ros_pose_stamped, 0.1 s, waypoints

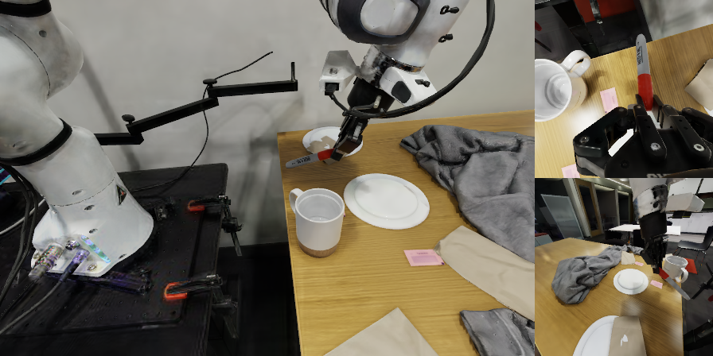R 474 109 133, -33 16 -93, 33 94 5, 18. Camera 327 -358 459, -2 78 -63, 99 -5 -9
pose: {position: {x: 0.4744, y: 0.1089, z: 0.1334}, orientation: {x: -0.159, y: -0.969, z: -0.054, w: 0.179}}
gripper: {position: 0.0184}

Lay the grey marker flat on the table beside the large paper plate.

pose: {position: {x: 0.4931, y: 0.1460, z: 0.0858}, orientation: {x: -0.200, y: -0.943, z: -0.073, w: 0.255}}
gripper: {position: 0.0000}
